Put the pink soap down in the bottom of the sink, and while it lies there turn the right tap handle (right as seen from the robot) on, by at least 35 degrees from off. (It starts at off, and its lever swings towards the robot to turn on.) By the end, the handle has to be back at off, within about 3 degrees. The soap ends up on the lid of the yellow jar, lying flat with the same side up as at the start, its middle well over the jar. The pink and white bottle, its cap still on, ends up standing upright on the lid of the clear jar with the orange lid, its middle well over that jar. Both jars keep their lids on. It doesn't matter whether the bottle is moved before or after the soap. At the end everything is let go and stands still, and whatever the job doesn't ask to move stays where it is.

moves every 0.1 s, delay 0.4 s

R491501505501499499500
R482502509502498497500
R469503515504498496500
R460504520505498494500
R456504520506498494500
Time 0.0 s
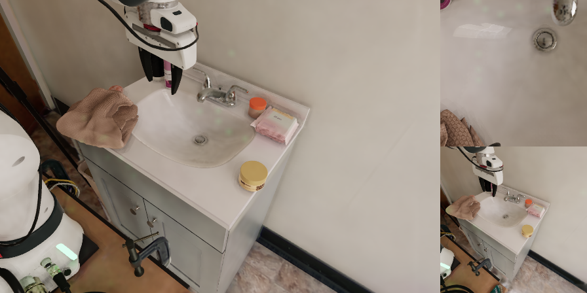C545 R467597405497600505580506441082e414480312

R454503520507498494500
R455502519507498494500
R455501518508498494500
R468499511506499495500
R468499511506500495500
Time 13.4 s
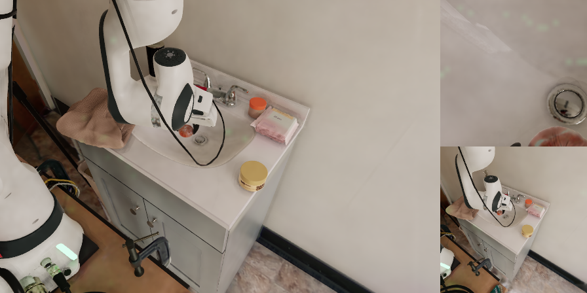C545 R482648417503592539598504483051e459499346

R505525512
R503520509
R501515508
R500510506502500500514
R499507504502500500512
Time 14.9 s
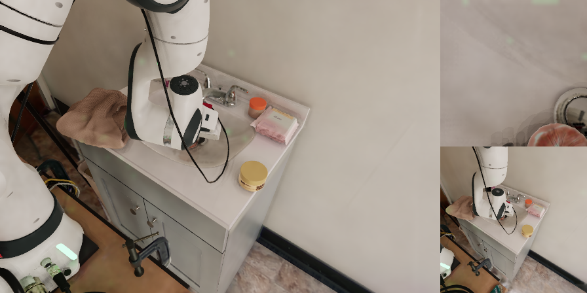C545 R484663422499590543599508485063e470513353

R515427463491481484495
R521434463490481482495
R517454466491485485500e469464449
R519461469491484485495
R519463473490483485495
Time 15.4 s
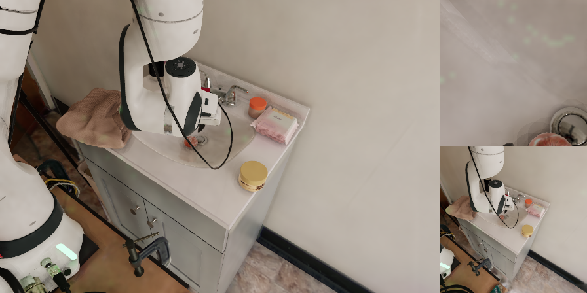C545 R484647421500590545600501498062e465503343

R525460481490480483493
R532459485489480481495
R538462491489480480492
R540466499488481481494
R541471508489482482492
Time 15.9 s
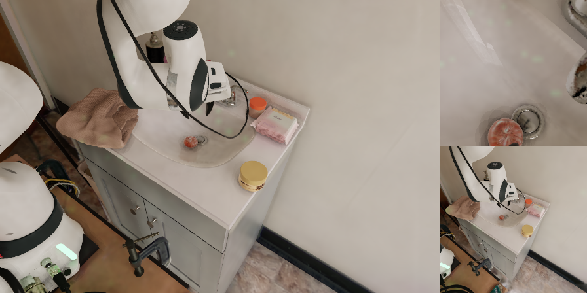C545 R492628417507591541597484520053e458492324

R541474514489483483494
R535480513491486485500e498499510
R535482517491486486493e504502511
R536484519492486486495
R536486518492487487500
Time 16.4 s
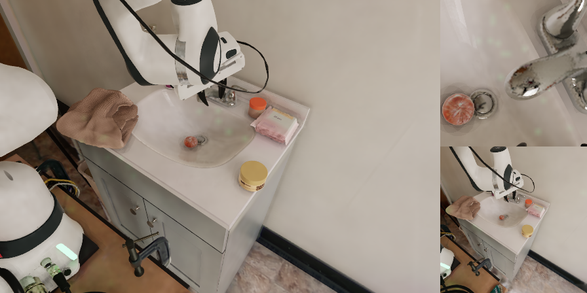C545 R505614419516591538583467545041e454489316

R536496521493488488500
R537507524494490490500
R532513522495492493500
R527522519496496496500
R523526516497498498500
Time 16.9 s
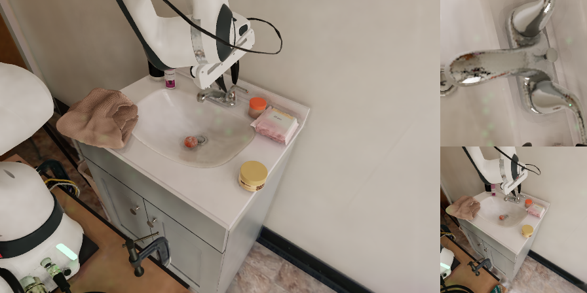C545 R516607427525590536567457561034e456491320

R520526512497500498500
R518525510498502498500
R516517506498503498495
R514509503498503498495
R513502501498504497492
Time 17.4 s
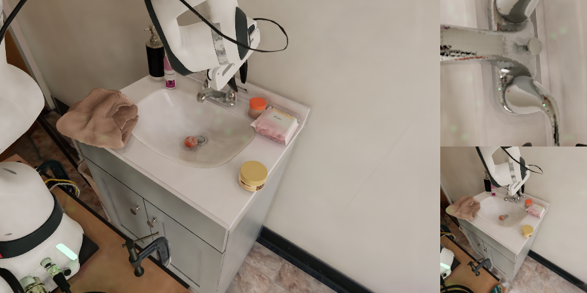C545 R524612435526590535558456569034e466497324

R512497498498503496492
R511496497498503496492
R510496496498503496492
R509496496498504497492
R508496497498503497494
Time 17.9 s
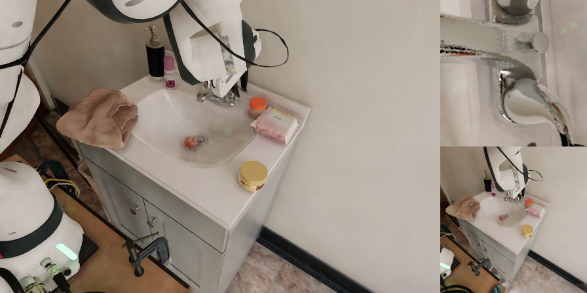C545 R526619438525590536558457569026e472503327

R505496498499502498500
R502497499
R500498499
R500497499
R499497498500505500500
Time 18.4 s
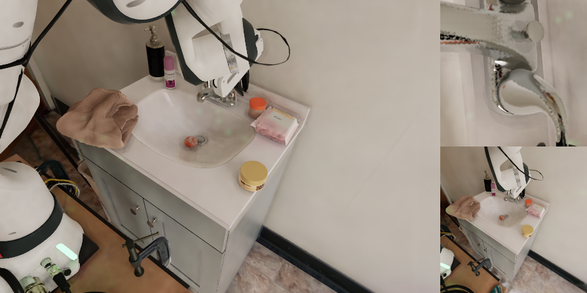C545 R528619437527590534558456569013e473503327

R498497496500509500500
R496497494500516499500
R494497492499521499500
R492497490499525499500
R491497488498526499500
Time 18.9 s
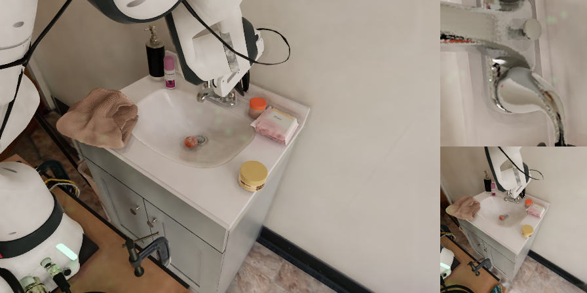C545 R528619437528590533560456567013e472503327

R489498487498526499500e471483519
R488498488499526499500e473485518
R487498488500526499500
R486498489500526500500
R487498491500519501500
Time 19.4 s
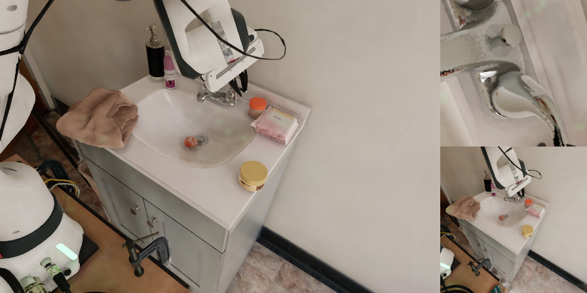C545 R527619436536590524577457547013e468500332

R487498492500519502500
R486499492500520503500
R487500492500520503500
R488500493499517503500
R490501494499511503500
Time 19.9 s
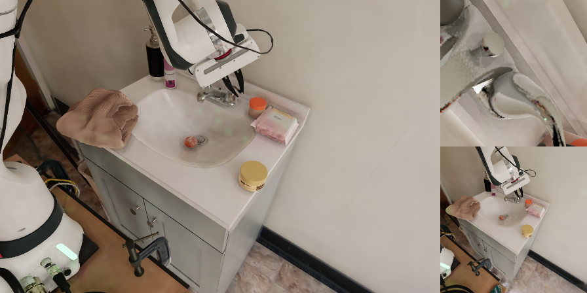C545 R524618434545589511586454522013e462498337

R492501495499506503500
R493502495499503503500
R494502495499502503500
R494502495499502503500
R494502495499501503500
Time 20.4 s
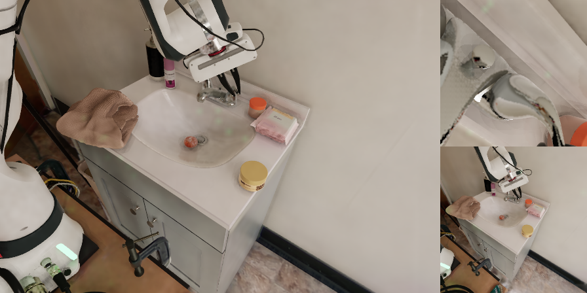C545 R522618433546589503589454504013e460497339

R495502495
R496503496
R496503496
R497503496
R497503497
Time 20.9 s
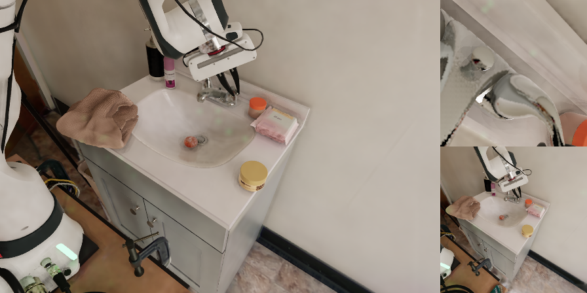C545 R521617433545589502589455501013e460497340

R498502497
R499501499
hold
hold
hold
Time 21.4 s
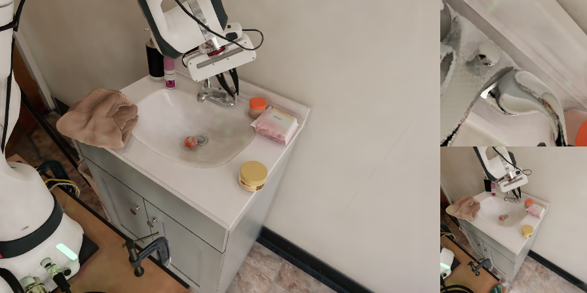C545 R521618432544590501590456503013e459497340

hold
R502500501501496500500
R504500502501491500500
R507500502501484500500
R510499502501479500500
R513498502501475499500
R515498503501473498500
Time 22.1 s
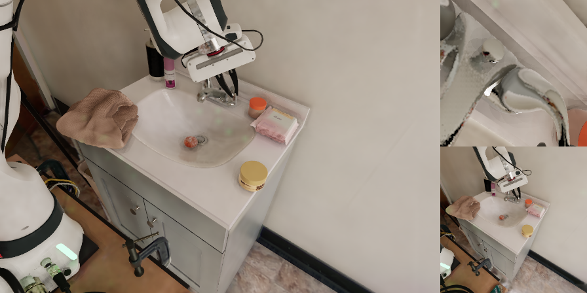C545 R520618431544590501590456504013e459497340

R515498504501472497500
R515498506500472496500
R515498508500471497500
R514499510501471497500
R513500513502471498500
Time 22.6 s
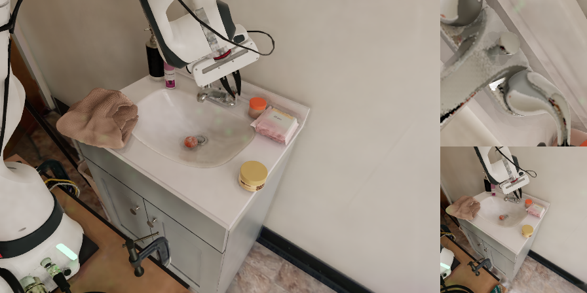C545 R522619432539591514587459528013e461497336

R513501515502472499500
R512502517502472500500
R511502518502473500500
R511501520503476501500e531523484
R510501520504479502500
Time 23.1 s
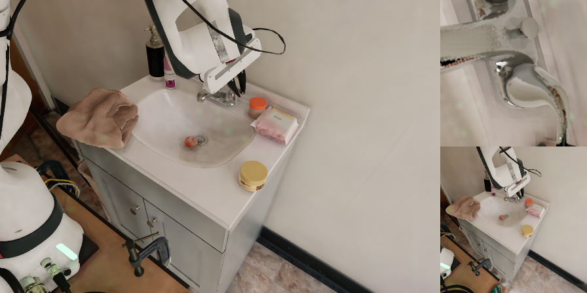C545 R526618433534591526570458557013e464497332

R508501518504486502500
R506501516504493502500
R505500515504497502500
R504499514503499502500
R504499513503499502500
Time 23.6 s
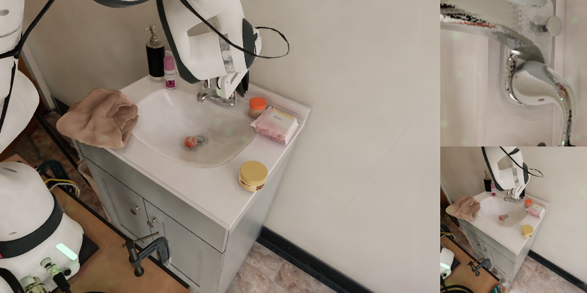C545 R528618435526591534548458577013e470501327

R504499513503499502500
R504499511503499502500
R504499508502505501515
R503498505502510500515
R498490497501512500510
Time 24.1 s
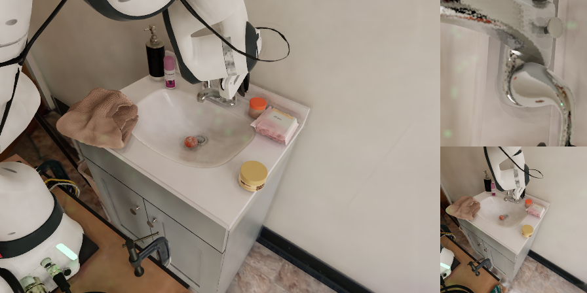C545 R528618436524590536545457578013e472503326

R492483489499511499500
R484472477499513499506
R475462465499517500505
R467468456499522503508
R462481448499525505506
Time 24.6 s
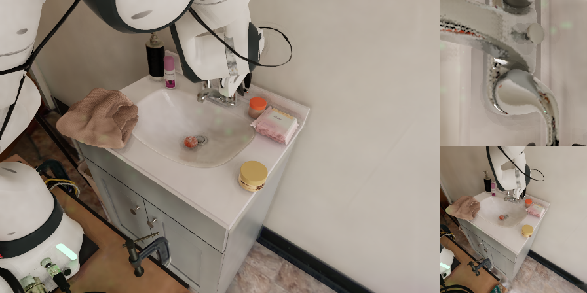C545 R529618439522590538551456574029e473504325

R459499445499527507508
R458511445500527509505
R460516447500527509507
R462517448501527510506e440474510
R464519450501528509508
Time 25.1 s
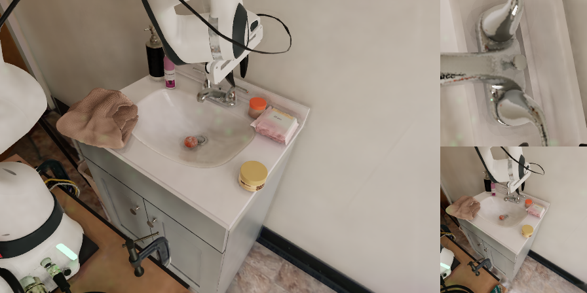C545 R521607435522590539567457561041e463495322

R465522451500528509506
R467529452498527508508
R468535454498528509506
R469542458499528509505
R470545463500528510500
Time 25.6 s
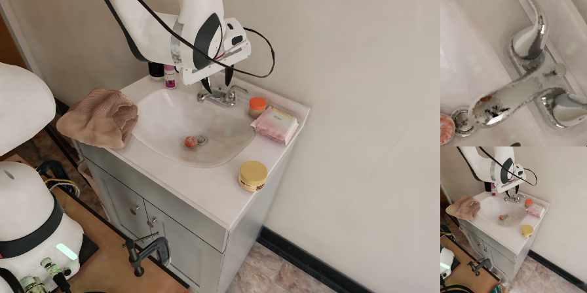C545 R505609425516590540588469535053e450488321

R472548469500526509500
R474547476501525508500
R481537482500522505500e492505539
R482534485501521504500e495507538
R483532487501519504500e500508534
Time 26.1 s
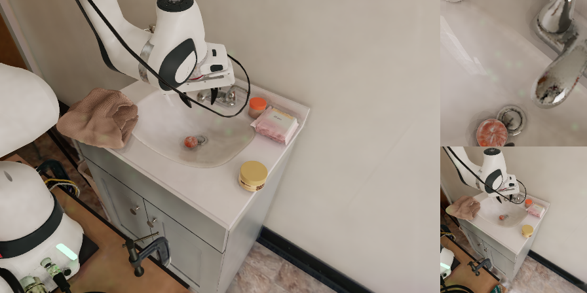C545 R493620415511591539599485507061e445486323

R483530489502517505505
R486526490502513504505
R491520490502511503500
R497513489501509502500
R497509490501508501500
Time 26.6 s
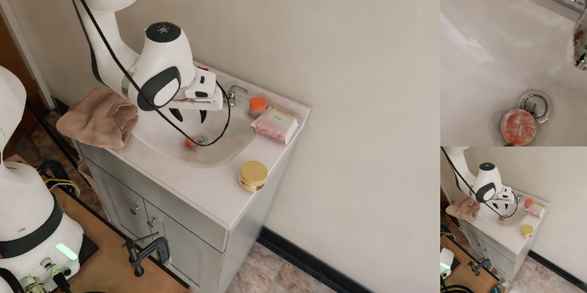C545 R486633412512592538599493487062e447489334

R498506491501508501500
R497505493501508501500
R496505493501508501500
R496506494501508501500
R497504494501507500500
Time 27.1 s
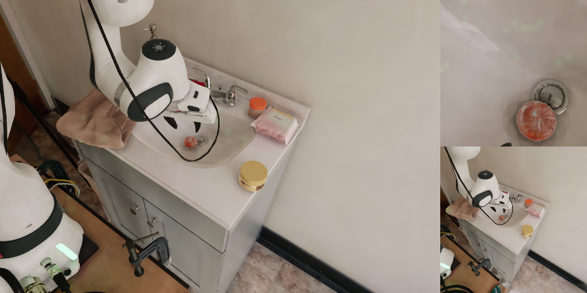C545 R483641411510592539598498479065e452493340

R498502494501506500500
R500499494500505500500
R501498494500505499500
R502496494500505499500
R502496494500505499500
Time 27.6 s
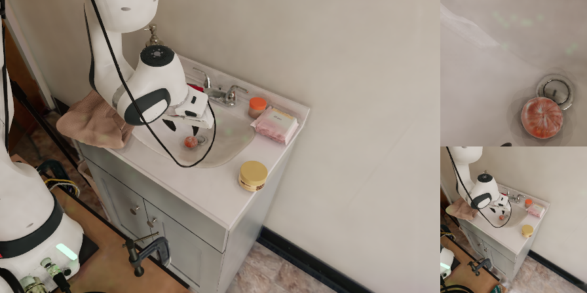C545 R481644411510591539597500475065e454495342

R500496495500504499500
R499496495
R499496495
R499496495
R499496495
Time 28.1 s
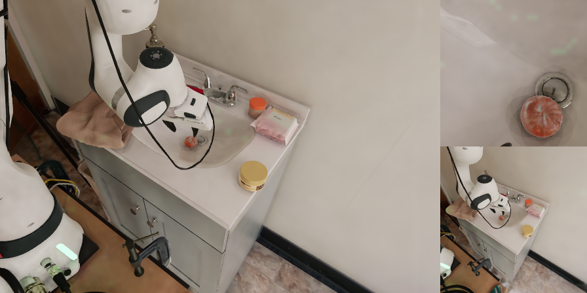C545 R481644411511591539596501472065e455495342

R500496496
R500497497
R500498499
hold
hold
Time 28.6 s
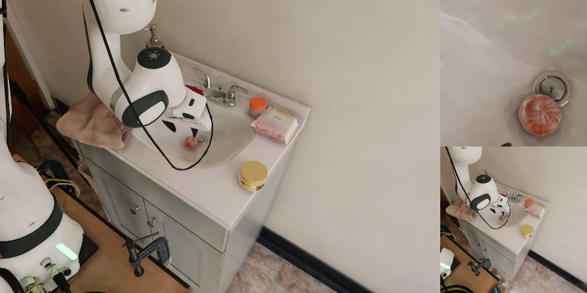C545 R481644410512591539595500470065e454495343

R499501501
R499502501
R499502501
R499502501
R499502501
R499502501
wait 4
R501508507501499501500
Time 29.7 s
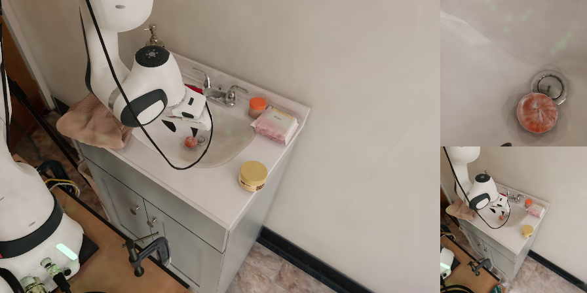C545 R481643409513591539595499470065e453494343

R502515512502499502500
R504527521503499504500
R506537528504498505500
R507537528504498505500
R509539527504498504500
R511539525504497502500
R513535521503497500500
R513532518503496499500
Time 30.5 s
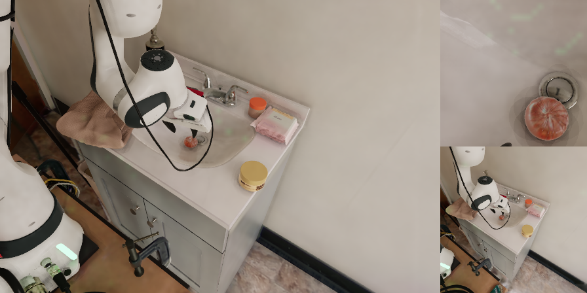C545 R480648413509591540595504470065e457498345

R511526514503496498500
R510520511503496497500
R509516508502497497500
R509513507502497497500
R509510506502497497500
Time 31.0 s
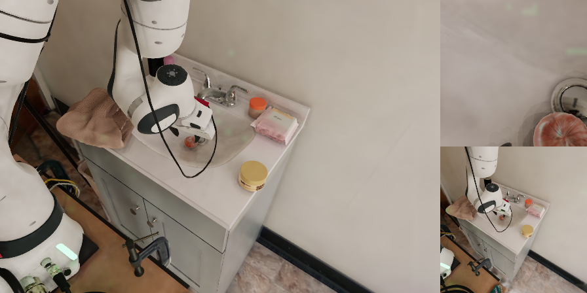C545 R482659420504591541595510469065e467509350

R508509505502497497500
R508508503502497497500
R507508502502497497500
R507507502502497497495
R507506502502496497495
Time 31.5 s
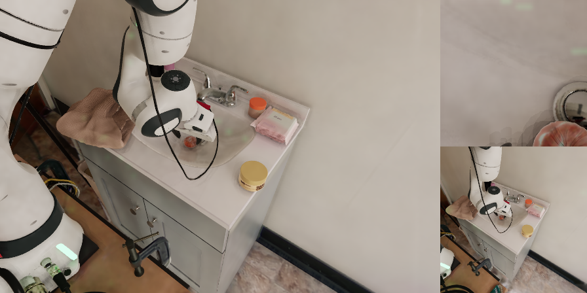C545 R483663422504591541595510469065e470513353

R507506502502496496500
R506506502502496497500
R505506501502497497500
R503505501
R502502501501499499495
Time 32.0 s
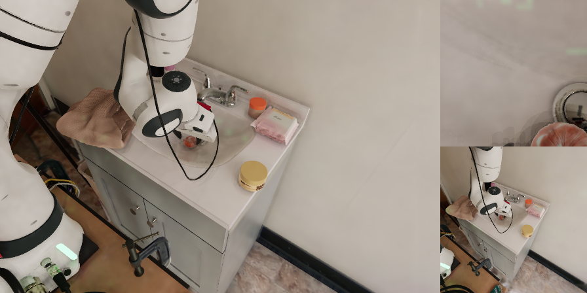C545 R483664423504591541595510469061e470514353

R501500501500500500495
R499500499500500501492
R499499499500500501492
R499499499499500501492
R500499498499500501492
